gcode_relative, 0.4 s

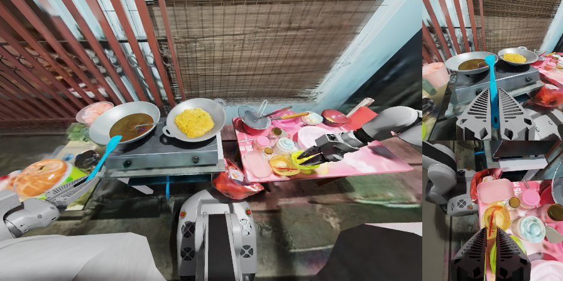R 334 -461 42, 8 30 -95, 99 -12 5, 28. L 223 488 170, 83 -25 -50, -29 -96 0, 21. Base. Head 0 54. Camera 55 23 619, 60 -1 -80, -3 -100 -1

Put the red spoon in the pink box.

T1 G91 G1 X1.8 Y24.7 Z-46.3 A0.3 B3.0 C-5.4 S23.6
T2 G91 G1 X0.0 Y0.0 Z0.0 A0.0 B0.0 C0.0 S15.4
